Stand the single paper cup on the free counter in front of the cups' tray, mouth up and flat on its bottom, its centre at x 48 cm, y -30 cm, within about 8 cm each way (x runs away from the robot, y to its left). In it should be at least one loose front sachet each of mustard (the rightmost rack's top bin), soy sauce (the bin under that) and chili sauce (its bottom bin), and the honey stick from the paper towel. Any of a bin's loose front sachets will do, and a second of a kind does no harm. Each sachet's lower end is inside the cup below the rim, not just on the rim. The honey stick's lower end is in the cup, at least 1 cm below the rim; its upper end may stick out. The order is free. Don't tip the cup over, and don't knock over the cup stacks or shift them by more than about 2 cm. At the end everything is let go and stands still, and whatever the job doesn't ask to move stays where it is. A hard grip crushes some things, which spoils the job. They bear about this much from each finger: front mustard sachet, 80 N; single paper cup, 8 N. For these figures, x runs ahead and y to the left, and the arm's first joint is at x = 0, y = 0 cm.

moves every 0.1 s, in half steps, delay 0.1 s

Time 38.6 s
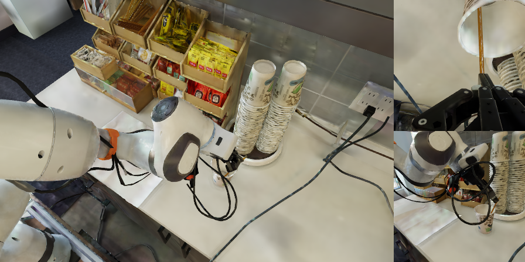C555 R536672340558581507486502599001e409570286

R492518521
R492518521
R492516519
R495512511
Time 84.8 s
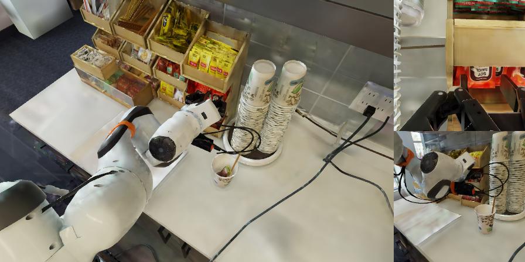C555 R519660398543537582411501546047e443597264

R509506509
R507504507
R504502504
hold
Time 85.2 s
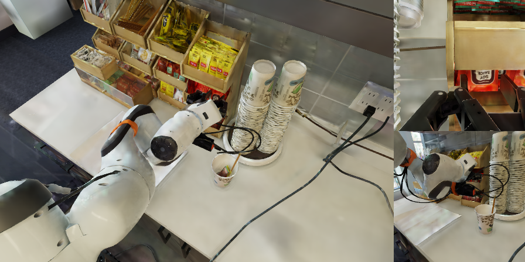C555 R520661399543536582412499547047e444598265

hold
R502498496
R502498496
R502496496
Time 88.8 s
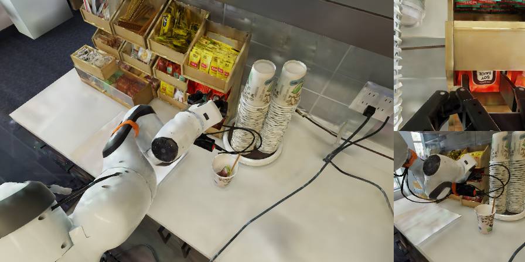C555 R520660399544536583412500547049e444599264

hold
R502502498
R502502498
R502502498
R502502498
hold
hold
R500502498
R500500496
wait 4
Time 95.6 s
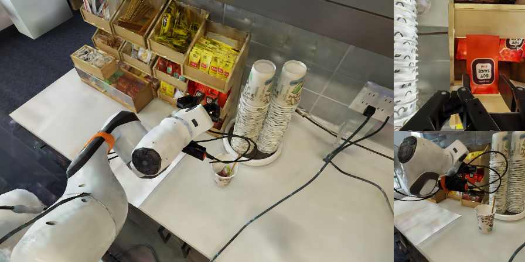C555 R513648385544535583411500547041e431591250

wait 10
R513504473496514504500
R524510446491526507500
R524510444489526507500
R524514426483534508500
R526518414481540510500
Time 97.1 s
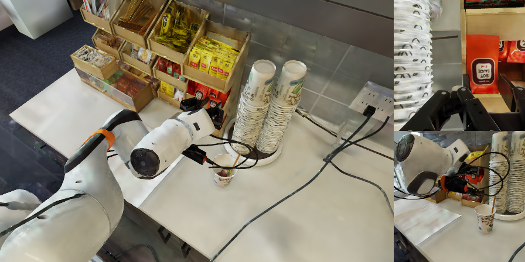C555 R517649379550538578416497555041e428587252

R519518424483536508500
R521522418481536508500
R524526410481538510500
R526524410483538510500
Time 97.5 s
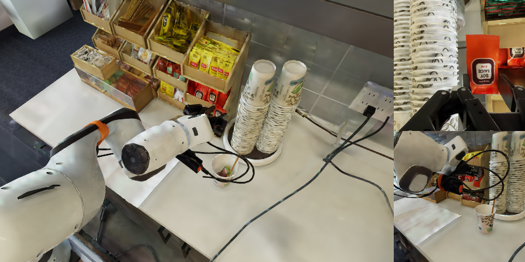C555 R521651369559546567426497567041e419579258

R529526405485536510500
R529530403485534510500
R528532411487530509500
R529538409489530509500
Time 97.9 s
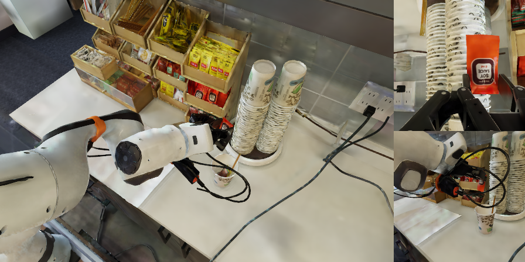C555 R526653357566551555437499578041e412573264

R529544409491528509500
R523540424493524507500
R516558445493518505500
R510576467496512504500
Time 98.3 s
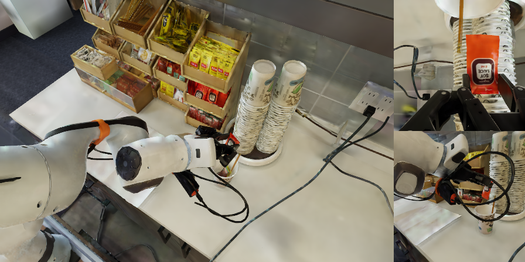C555 R529658346570555546445500584041e411572268

R504586484498508502500
R501580492
R500564496
R505552494
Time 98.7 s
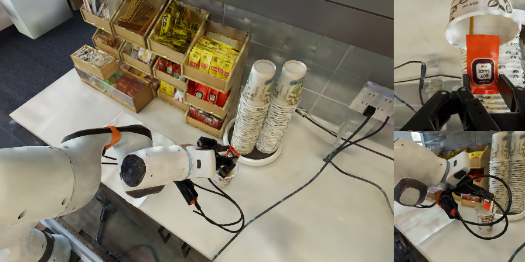C555 R529671345569558543447500585041e417574271

R507542493
R509534493
R511528493
R511516493503502494500
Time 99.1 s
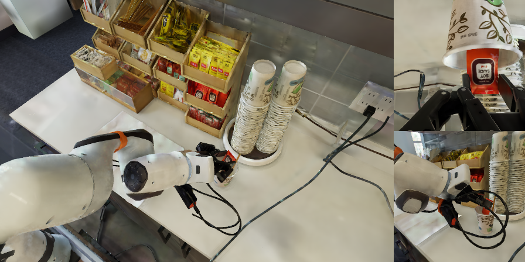C555 R528677345569558543447500585041e422577270

R513512493503502494500
R513510493503504494500
R515510494503504494500
R515510494503504494500
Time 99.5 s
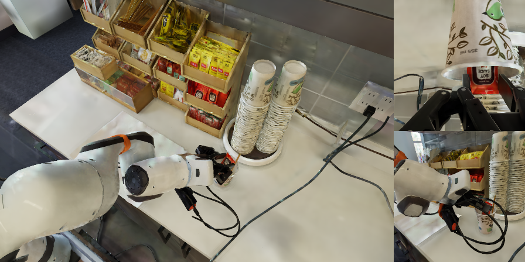C555 R528681345569558543447499585041e425579269

R515504496503504494500
R517496496503502492500
R516488498503502492500
R516482498505502493500
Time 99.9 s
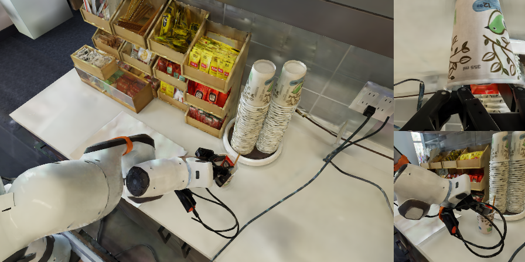C555 R528684345568559543447500585041e427580270

R516480498505504493500
R514480498505504493500
R513482495503504494500e498500500
R506486497e496498498
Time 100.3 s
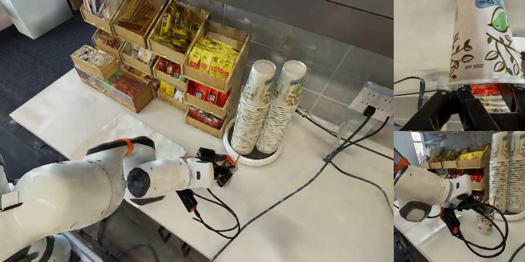C555 R529683345570557543448499585041e427580271

R504488496
R500492496
R498494498
hold
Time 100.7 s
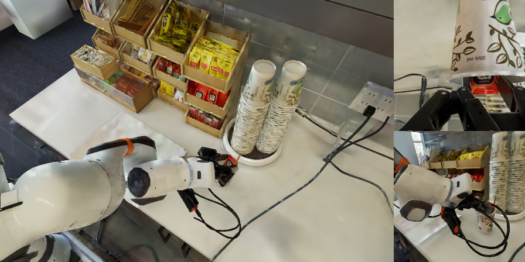C555 R530681344570557543448500585041e427580271

Re501502494
R496504500e503502492
R496506500e503504490
R496506500
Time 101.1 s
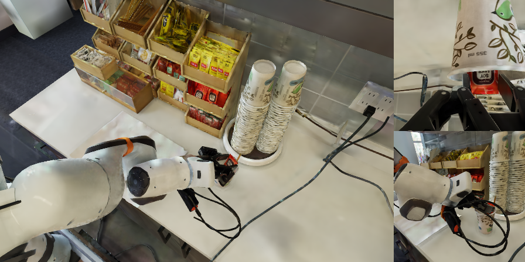C555 R530681345571556543448500586041e427580272

R496506498
R498506496
R500504496
R502502496e503504490
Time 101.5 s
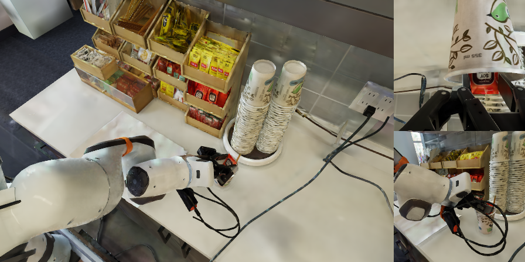C555 R529681345570557543448500585041e427580272

R502502496e503504490
hold
hold
hold
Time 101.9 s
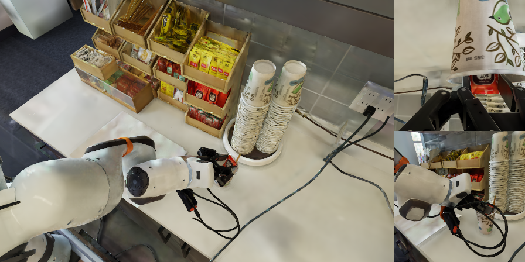C555 R529682344571557542449500586041e427580272

hold
hold
hold
hold
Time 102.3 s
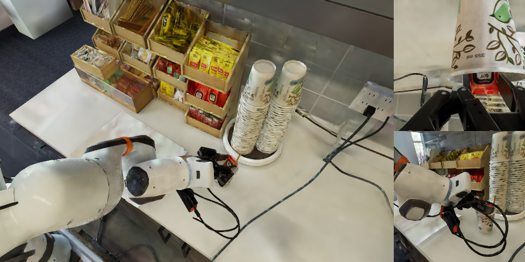C555 R530681344571557542448500586041e427580271

hold
hold
hold
hold
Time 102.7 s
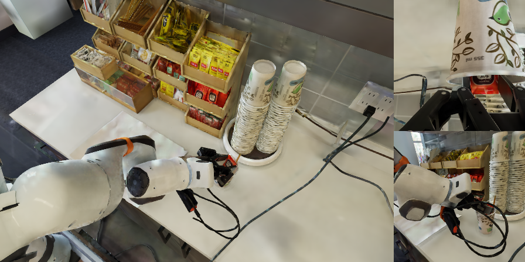C555 R529682344570557543448500586041e427580271

R502496500
R502496500
R502496500500500500507
R502496500500500500507
R502496500500500500505
hold
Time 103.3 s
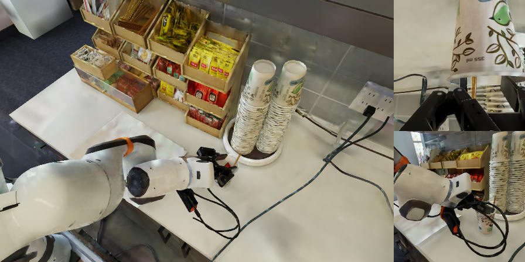C555 R530682344570557543448500586049e427580271

hold
hold
hold
R496500504
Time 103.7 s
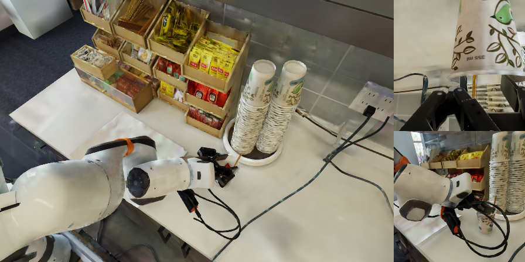C555 R530681344571557543448500586049e427580271

R496500502
hold
R487482492
R476460485
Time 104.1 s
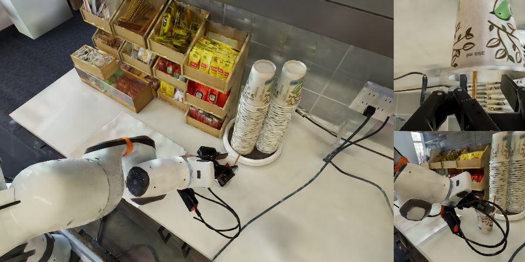C555 R530680345571556543448500586049e425579271

R464440478498500502511
R455430469498500502511
R446426462494502503508
R439430455494502503500
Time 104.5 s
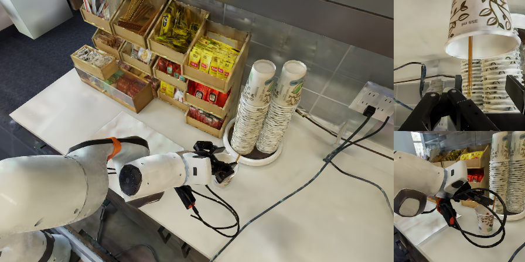C555 R527668344571553546447498585060e415574271

R435430450491502505500e364456478
R431426450491502505500e358468454
R444438459494502503500e387480449
R457442467e409488449
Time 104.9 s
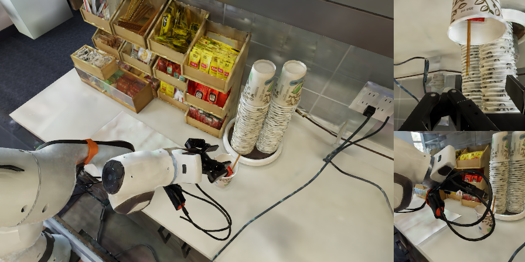C555 R520662339570557543448499586060e402568271

R469448474e429492452
R478460483
R481474488
R485484490
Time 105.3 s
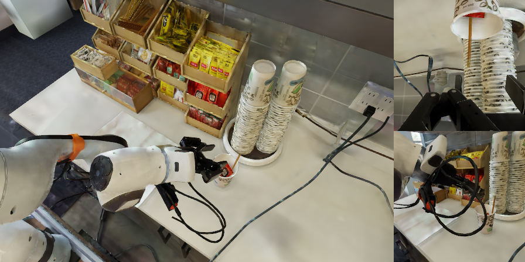C555 R518657337571557541450500586060e395567269

R485488492
R487488492
R489488493
R493490495
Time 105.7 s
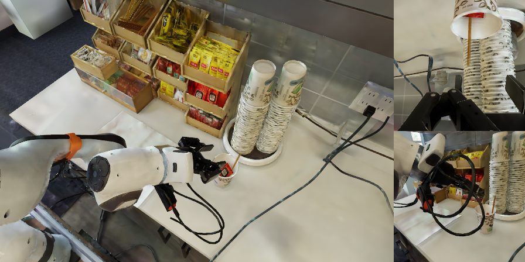C555 R517657337571557542449500586060e394567267

R494494495
hold
hold
R502504502
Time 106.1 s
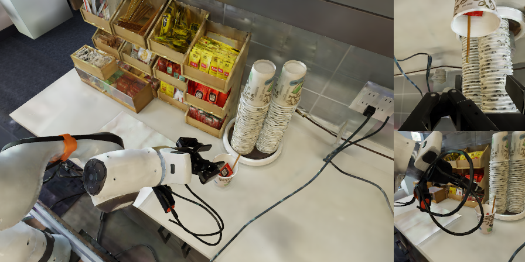C555 R516655336571556543448500586060e393567264

R504504502
R506504501
R506504501
R506504501
R506504501
R506502501
R506500501
